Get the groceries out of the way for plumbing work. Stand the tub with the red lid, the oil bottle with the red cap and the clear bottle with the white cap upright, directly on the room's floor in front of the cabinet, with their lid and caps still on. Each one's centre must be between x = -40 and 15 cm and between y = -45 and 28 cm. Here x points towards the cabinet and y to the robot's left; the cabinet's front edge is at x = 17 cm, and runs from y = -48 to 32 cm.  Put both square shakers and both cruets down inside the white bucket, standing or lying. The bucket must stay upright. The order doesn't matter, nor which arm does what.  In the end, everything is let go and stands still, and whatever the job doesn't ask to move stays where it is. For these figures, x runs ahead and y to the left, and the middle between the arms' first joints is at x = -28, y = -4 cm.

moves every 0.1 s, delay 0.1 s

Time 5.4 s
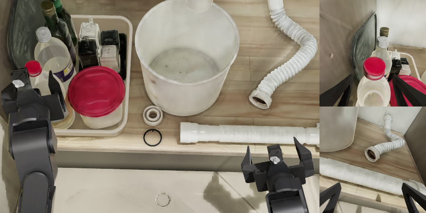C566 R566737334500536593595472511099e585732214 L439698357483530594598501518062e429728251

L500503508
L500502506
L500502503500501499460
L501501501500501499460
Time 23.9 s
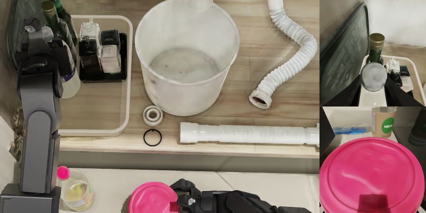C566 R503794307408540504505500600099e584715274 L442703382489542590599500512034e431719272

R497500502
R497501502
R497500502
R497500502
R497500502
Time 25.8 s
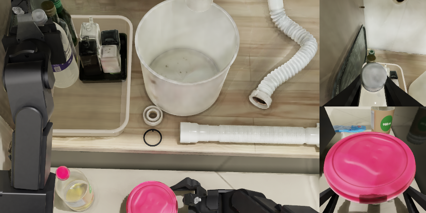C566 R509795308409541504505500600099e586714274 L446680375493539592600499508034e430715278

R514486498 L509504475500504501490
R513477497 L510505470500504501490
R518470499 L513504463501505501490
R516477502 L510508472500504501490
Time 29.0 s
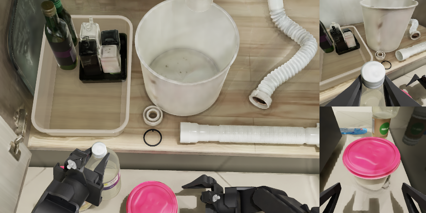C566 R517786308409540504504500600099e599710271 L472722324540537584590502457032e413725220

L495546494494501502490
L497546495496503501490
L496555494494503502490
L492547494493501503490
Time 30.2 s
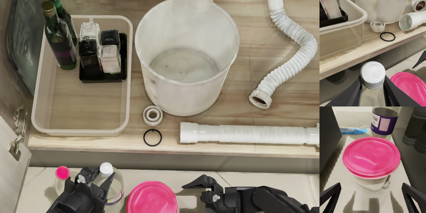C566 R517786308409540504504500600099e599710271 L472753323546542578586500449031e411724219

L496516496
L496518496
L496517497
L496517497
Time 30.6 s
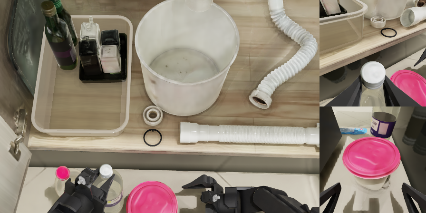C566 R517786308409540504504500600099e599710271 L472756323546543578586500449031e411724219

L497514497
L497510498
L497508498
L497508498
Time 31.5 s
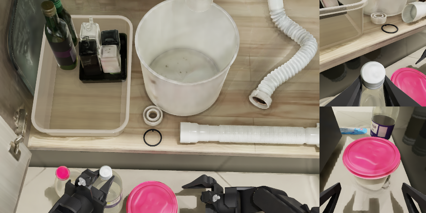C566 R517786308409540504504500600099e599710271 L471758323546543577586500449031e411724219

L498506498
L498505498
L498505498
L499505498
L499504498
L499504498
L499504498
L499503499
L499503499499500500531
L499503499499500500531
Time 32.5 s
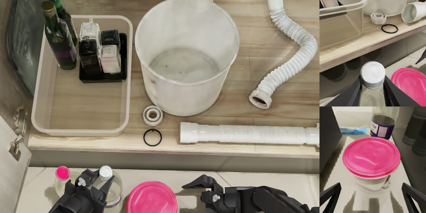C566 R517786308409540504504500600099e599710271 L471758323546543577586500448032e411724219

L499503499499500500528
L502495501502500499509
L503493501
L503494501
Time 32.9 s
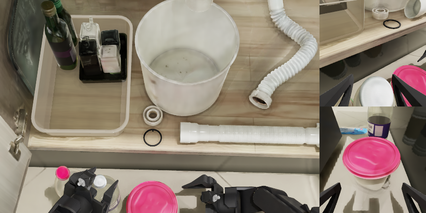C566 R517786308409540504504500600099e599710271 L470761322546545577586500449061e411724219

L502496500
L499485496
L496475491
L493459492500497500500
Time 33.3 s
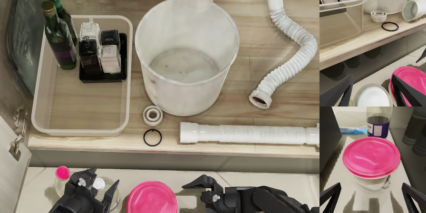C566 R517786308409540504504500600099e599710271 L471758322546544577586500448061e411724218

L488448498499492500500
L494439515502488499500
L500440526502485499500
L504444537501484498500
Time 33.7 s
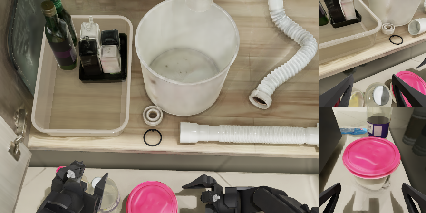C566 R517786308409540504504500600099e599710271 L465743322533550580592501461061e412724218

L504441543502484497500
L499456540501487499500
L500469536499491498500
L496479534496491500500
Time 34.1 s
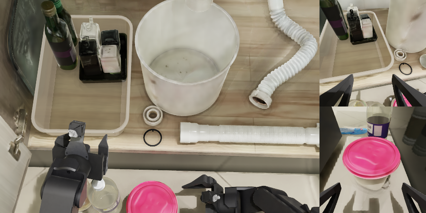C566 R517786308409540504504500600099e599710271 L466724337516551584598500481061e424730233

L498489523498494500500
L500493525497495499500
L495498528493494499500
L495491540493493499500
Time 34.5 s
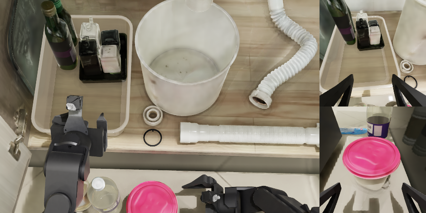C566 R517786308409540504504500600099e599710271 L464720346507556582600500491061e429730245

L497491528497496500500
L498498526495496499495
L495504529492495499495
L494496541493494500500
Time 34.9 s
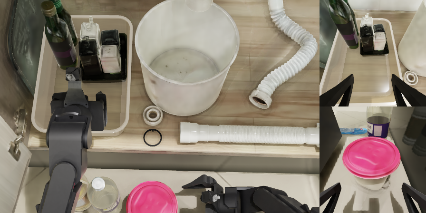C566 R517786308409540504504500600099e599710271 L463717357502562578600500498058e432727258

L495494528496496500500
L496504525494496499500
L496511529491495499500
L496508537492495499500
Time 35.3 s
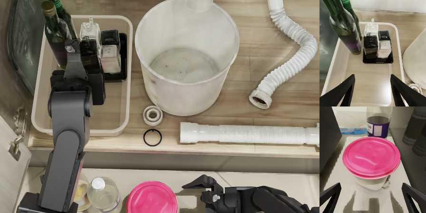C566 R517786308409540504504500600099e599710271 L461716368497568573600500504056e435722270

L498500528496497499500
L498511518495499499500
L500515516495499499500
L501517515495499499500
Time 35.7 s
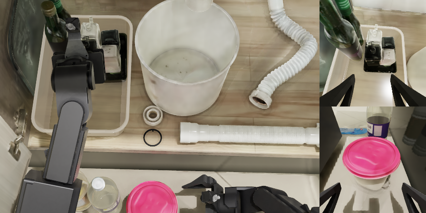C566 R517786308409540504504500600099e599710271 L460718378494572569600501508056e438717279

L503508515497500499500
L503507511497500498500
L502508509497500498500
L503507508
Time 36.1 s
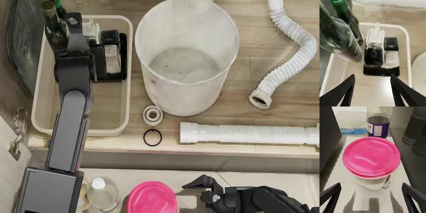C566 R517786308409540504504500600099e599710271 L459721383493575566600501508056e439714282

L503505508
L503505508498500499500
L503505509
L503503506
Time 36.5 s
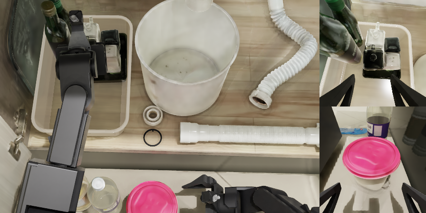C566 R517786308409540504504500600099e599710271 L459723385493576565600502508056e440713284

L503502503
L504501501
L504501501
L504501502
L503501502
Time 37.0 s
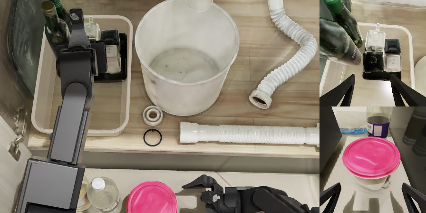C566 R517786308409540504504500600099e599710271 L459724386493576565600502508056e440713285

L502500501
hold
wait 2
L502500500503501500500e507506496
L502501498510501500500e521519483
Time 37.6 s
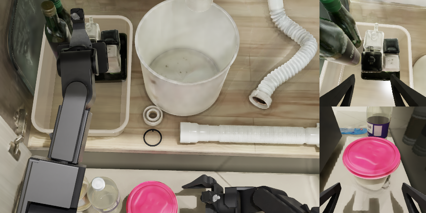C566 R517786308409540504504500600099e599710271 L460723387495576565600501508056e441713284

L500506491514499501500e534530470
L500516483509499499500e530529468
L499514486e515516481
L494501495
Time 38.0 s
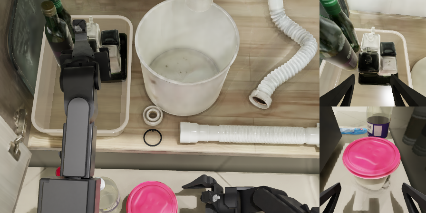C566 R517786308409540504504500600099e599710271 L461726385496566575600499507056e450721277

L495496499
L495497499
L495497498
L494497498
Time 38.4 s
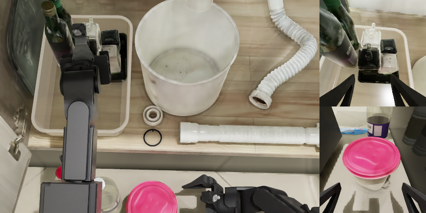C566 R517786308409540504504500600099e599710271 L461726384496566575600499507056e451722275

L496499498
L497500499
L497500499
L497500500
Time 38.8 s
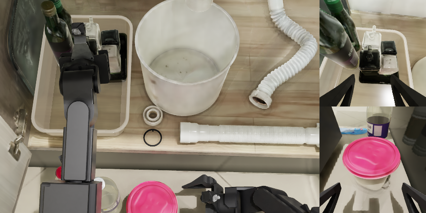C566 R517786308409540504504500600099e599710271 L461725384495565576600499507056e451722275

L497500500
hold
hold
hold
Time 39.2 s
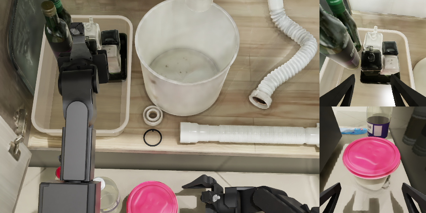C566 R517786308409540504504500600099e599710271 L460725384494565576600500507056e451721275

hold
L499506506
L497513512499501501500
L496522516
L495522520
L498517518
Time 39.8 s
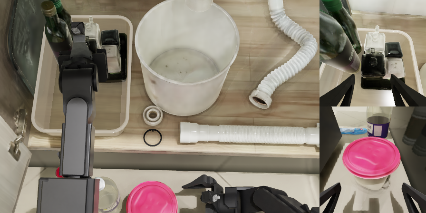C566 R517786308409540504504500600099e599710271 L459729389494564577600502507056e450720277

L500516513
L501512509e493493508
L501509506e492494507
L500505504499501501460
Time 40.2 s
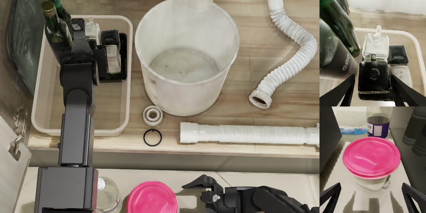C566 R517786308409540504504500600099e599710271 L458733393494565576600501507056e449717281

L503503503499501499460
L504502502500501499460
L504501501500500499460
L503502501499500499460
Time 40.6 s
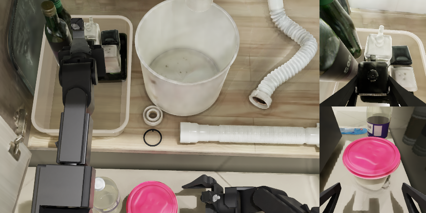C566 R517786308409540504504500600099e599710271 L457734394494565576600501507042e448717281

L504501501499501499460
L504493500
L501484497500501501490
L501471490502504502490
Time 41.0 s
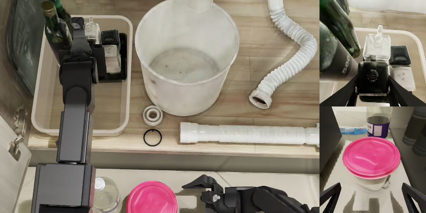C566 R517786308409540504504500600099e599710271 L458734393495567574600501507042e447717282

L500457486505506503490
L500451481507507504490
L503455477507508505490
L509456471508511506490
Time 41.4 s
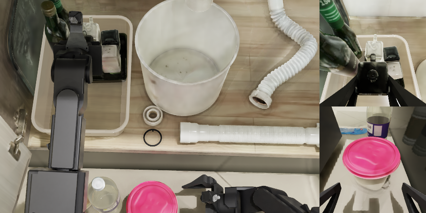C566 R517786308409540504504500600099e599710271 L459721388498565576600505498042e444718279

L511453468509514506490
L513449467510516507490
L513447467510516508490
L517448472510516508490
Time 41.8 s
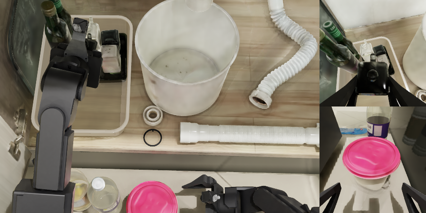C566 R517786308409540504504500600099e599710271 L463706376509560580596514478042e437719275

L520451476511517508490
L523455484509517508490
L523454491509517509490
L528453500510517508490e484473526
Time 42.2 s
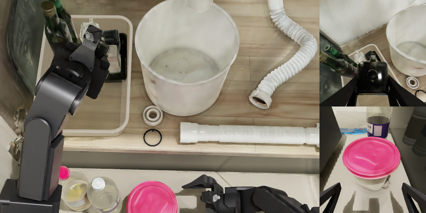C566 R517786308409540504504500600099e599710271 L472692367524554580586527457042e430716276

L530460504509517509490e486470528
L518478503505510506490
L505491503
L499500501
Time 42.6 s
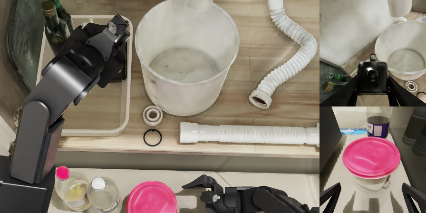C566 R517786308409540504504500600099e599710271 L481679368534549580573539444042e427708284

hold
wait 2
L511501505499501501490
L522501509499502502490
L534500514500505503490
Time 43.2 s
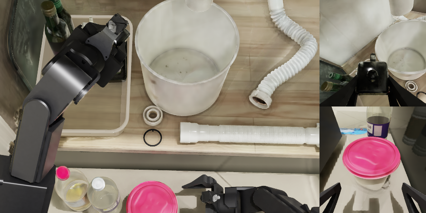C566 R517786308409540504504500600099e599710271 L482680369534551579573539444042e428708285

L542498514500508503490
L539500515500507504490
L524500510500504503490
L524505509499506503490e506488513
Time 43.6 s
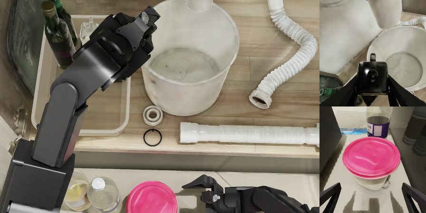C566 R517786308409540504504500600099e599710271 L495682373538552576567541439042e434704291

L528510512500508505490e507486514
L533513516499509507490
L523509510499505504490
L522512509499504502490
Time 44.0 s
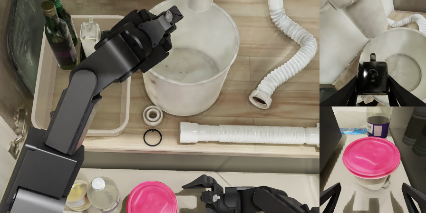C566 R517786308409540504504500600099e599710271 L505686377542556572559544432042e437700295

L524517510500505503490
L528524512498505504490
L522515507498504502490
L519514507499503502490
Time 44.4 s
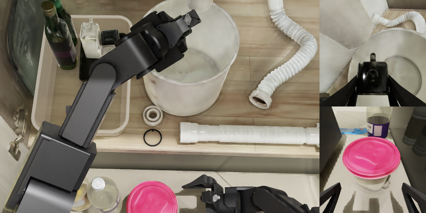C566 R517786308409540504504500600099e599710271 L513695381544558568553544428042e441699298

L520517510499503502490
L525525511498503502490
L520517506498502502490
L517519506497501501490
